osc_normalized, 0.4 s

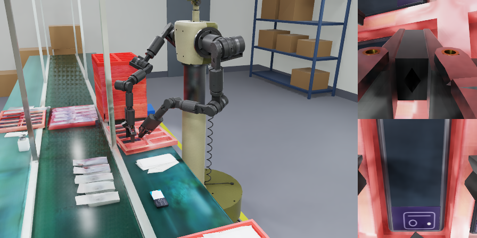R 466 -66 37, 3 1 -100, 13 -99 0, 70. L 395 -75 49, 37 -55 -75, -92 -12 -38, 0. Base. Camera 808 1782 849, -32 -88 -34, -94 34 0

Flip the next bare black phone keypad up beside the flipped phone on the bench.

[0.000, 0.000, 0.000, 0.000, 0.000, 0.000, -0.83, -0.066, -0.009, 0.044, -0.020, 0.110, -0.006, -0.07, 0.000, 0.000, 0.000]
